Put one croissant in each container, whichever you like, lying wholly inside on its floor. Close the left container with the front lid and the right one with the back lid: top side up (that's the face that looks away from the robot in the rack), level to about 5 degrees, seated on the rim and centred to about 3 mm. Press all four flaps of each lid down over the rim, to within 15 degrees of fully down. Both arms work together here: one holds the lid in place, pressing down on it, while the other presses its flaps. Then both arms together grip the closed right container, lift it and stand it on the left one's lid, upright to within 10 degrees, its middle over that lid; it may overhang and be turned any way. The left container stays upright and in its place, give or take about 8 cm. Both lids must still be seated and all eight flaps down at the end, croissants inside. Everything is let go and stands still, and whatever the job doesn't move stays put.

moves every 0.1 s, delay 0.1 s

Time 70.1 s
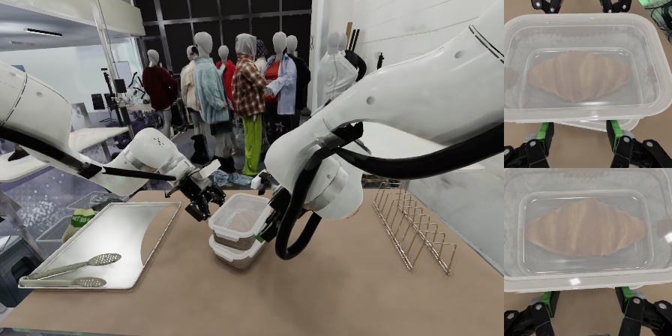C525 R501605373445580523539501592062e579490274 L474602385565572473461501408062e386500307

R494501502 L508505495
R496501501 L506504496
R498498500 L503501498
R502497498 L500498499
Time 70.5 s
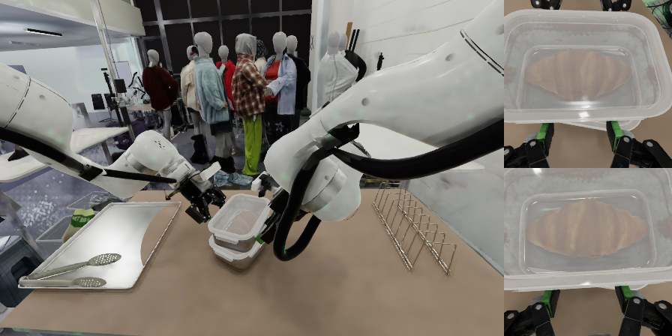C525 R501606373445580523539501592063e579490275 L474604385565572473461500408062e385500308

R505497497 L497498500
R509492495501500500518 L492494503499501499519
R513488494501500500518 L487490505499501499519
R518476491500500500516 L479480507500501499517
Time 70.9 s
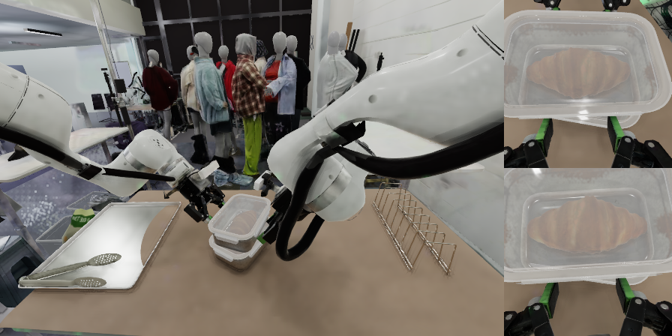C525 R504604372444580524539500592073e582489271 L471602387565571472461500408072e385500307

R523469489499500500508 L474473508500500500508
R522471489 L476474507
R518478491 L482480505
R508492496 L492493502
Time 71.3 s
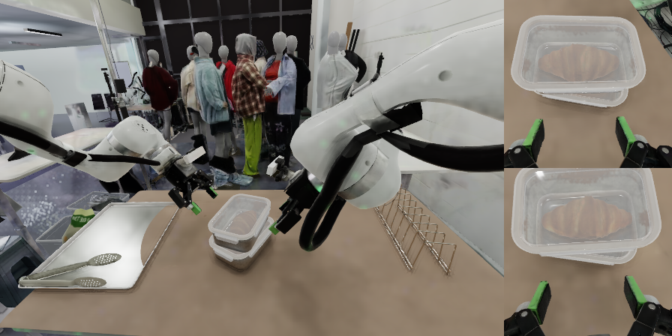C525 R512592368444579524539500592081e589488262 L462592390565571473461500408081e384498304

R503498499 L497498499
L500500498
L500501498
hold
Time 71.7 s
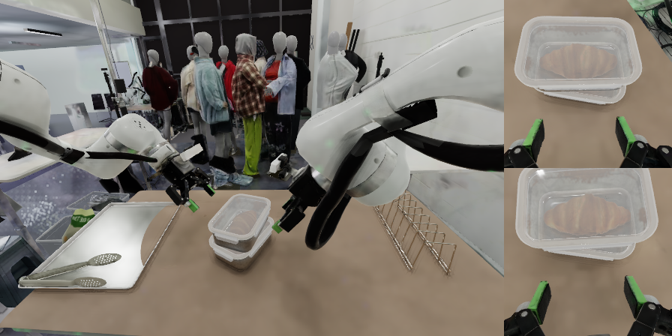C525 R512592368444580523539501592081e590488260 L462591390565571472461500408081e384498304

hold
hold
hold
hold
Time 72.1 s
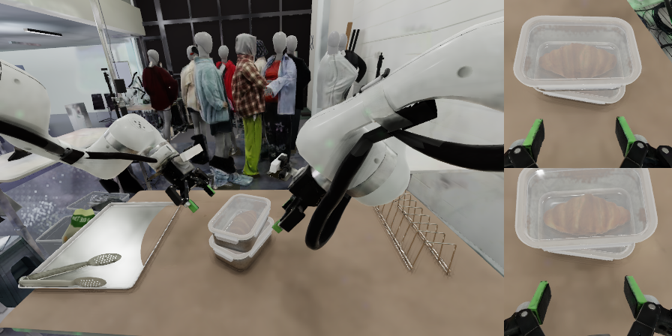C525 R512592368444580523539501592081e590488260 L461592390565571472461500408081e384498304

hold
hold
hold
hold
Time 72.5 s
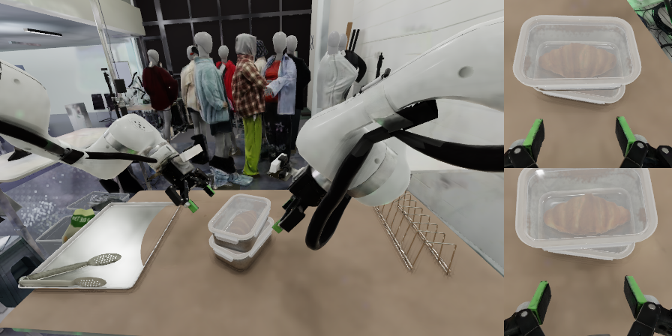C525 R512592368444580523539500592081e590488259 L461592390565571472461500408081e384498304

hold
hold
hold
hold
